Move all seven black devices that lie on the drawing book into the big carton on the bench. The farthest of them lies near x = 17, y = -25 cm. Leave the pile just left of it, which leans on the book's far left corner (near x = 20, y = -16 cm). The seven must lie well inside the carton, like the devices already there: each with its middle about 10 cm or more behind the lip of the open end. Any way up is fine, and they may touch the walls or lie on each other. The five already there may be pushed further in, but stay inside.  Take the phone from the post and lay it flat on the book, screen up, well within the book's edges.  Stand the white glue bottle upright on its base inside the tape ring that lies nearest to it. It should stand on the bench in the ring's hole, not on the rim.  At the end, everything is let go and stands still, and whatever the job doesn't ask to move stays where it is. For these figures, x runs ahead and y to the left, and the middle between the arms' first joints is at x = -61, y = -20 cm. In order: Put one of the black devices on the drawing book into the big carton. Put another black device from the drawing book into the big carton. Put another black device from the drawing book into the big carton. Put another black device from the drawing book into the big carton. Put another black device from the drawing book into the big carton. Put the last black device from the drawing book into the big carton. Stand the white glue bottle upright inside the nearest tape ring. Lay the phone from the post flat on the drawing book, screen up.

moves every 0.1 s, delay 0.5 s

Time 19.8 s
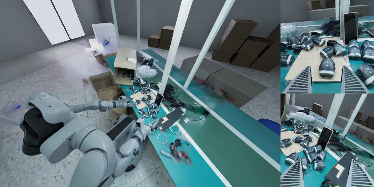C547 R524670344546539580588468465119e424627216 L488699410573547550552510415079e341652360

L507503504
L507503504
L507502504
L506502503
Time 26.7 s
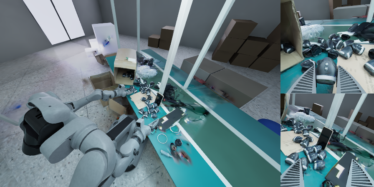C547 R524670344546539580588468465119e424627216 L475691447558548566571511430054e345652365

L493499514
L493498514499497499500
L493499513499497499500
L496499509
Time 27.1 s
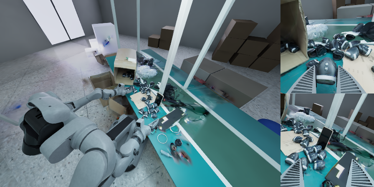C547 R524670344546539580588468465119e424627216 L472691452555549568573511433054e346652365

L496500509500498500500
L494499511500497500500
L493499513499497500500
L493500513499497500500
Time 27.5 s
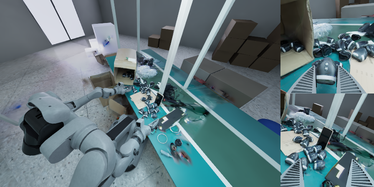C547 R524670344546539580588468465119e424627216 L469691457552549570576511436054e346651366

L493500513
L493500513500497500500
L493499513
L495498510500498500500
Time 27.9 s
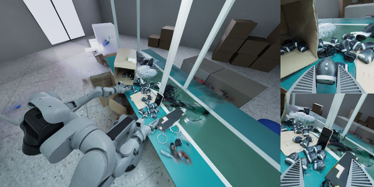C547 R524670344546539580588468465119e424627216 L467691461550549572578512438054e347651367

L495499511500498500500
L495500512499497500500
L494500514499497500500
L494500513500497499500
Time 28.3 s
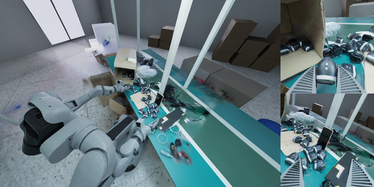C547 R524670344546539580588468465119e424627216 L464691466547550573580512441054e348651368

L493500513500497499500
L494499514500497500500
L494498515500497500500
L495499511
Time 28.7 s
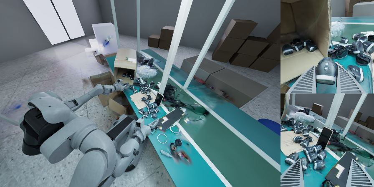C547 R524670344546539580588468465119e424627216 L461691471544550575582512444054e349651369

L495500511500497500500
L495501513500497500500
L495501515500497500500
L495501516500497500500
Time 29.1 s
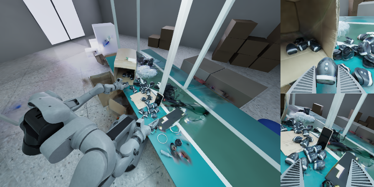C547 R524670344546539580588468465119e424627216 L459692476541550576584512447054e350650370

L496500515501497500500
L497500515501497500500
L497501514500497500500
L497499511
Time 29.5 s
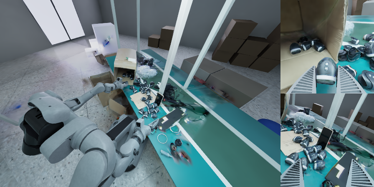C547 R524670344546539580588468465119e424627216 L457693481538551577586512450054e352650372

L498500511501497499500
L498502513501497500500
L499504514500497500500
L498502515500496500500
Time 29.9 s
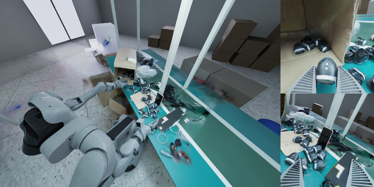C547 R524670344546539580588468465119e424627216 L455694486534551579588513454054e354650373

L499502515501496500500
L499503515501497500500
L498503515500497500500
L500501511
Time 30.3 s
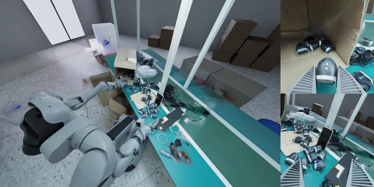C547 R524670344546539580588468465119e424627216 L453695491531551580589514457054e357649375

L501500511501498499500
L500502513
L501502514500498500500
L500501515
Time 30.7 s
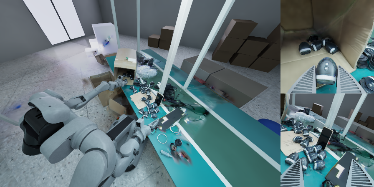C547 R524670344546539580588468465119e424627216 L452697497526551582591515461054e361649377

L501501515501498499500
L500502516501498499500
L501502515500498500500
L500499511
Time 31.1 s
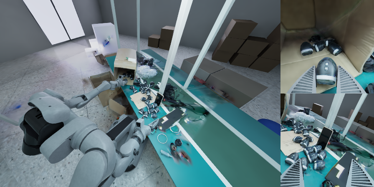C547 R524670344546539580588468465119e424627216 L452699501524551583592515464054e364648379

L501498511
L501499514
L501498516501499499500
L501497516e510495506
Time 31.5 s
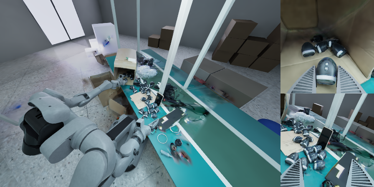C547 R524670344546539580588468465119e424627216 L451700507521551583593515467054e368646382

L501498515
L501498516
L500498517
L501497512
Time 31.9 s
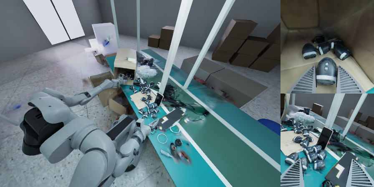C547 R524670344546539580588468465119e424627216 L450701512520551583593515468054e370644384

L501497511
L501497513
L501497515
L501496514
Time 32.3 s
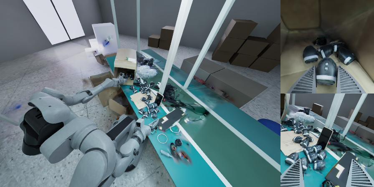C547 R524670344546539580588468465119e424627216 L450701518520551584594515468054e374641387

L501496512
L501497511
L502497507
L502497506
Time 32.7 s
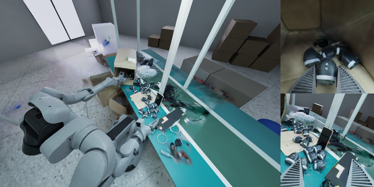C547 R524670344546539580588468465119e424627216 L450701523520551584594515468054e376638390

L502498507
L501498508
L501497508
L502497507
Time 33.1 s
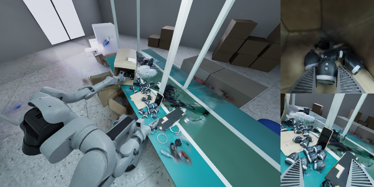C547 R524670344546539580588468465119e424627216 L450701527520551584594515469054e379634392

L502497506
L502498505
L501498506
L501498505
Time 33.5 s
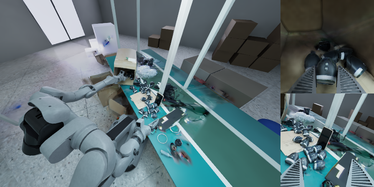C547 R524670344546539580588468465119e424627216 L449701529520551584594515468054e381632393

L501498505
L501498505
L501498505
L501498505
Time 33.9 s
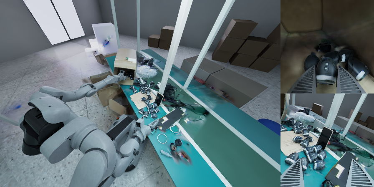C547 R524670344546539580588468465119e424627216 L450701531520551584594515468054e383630395

L501498505
L501498506
L501498505
L501498502
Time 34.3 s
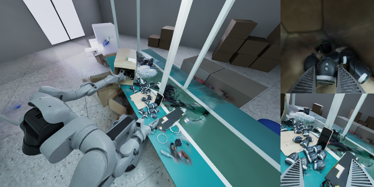C547 R524670344546539580588468465119e424627216 L450701533520551584594515468054e386627396

L502498501
hold
hold
hold
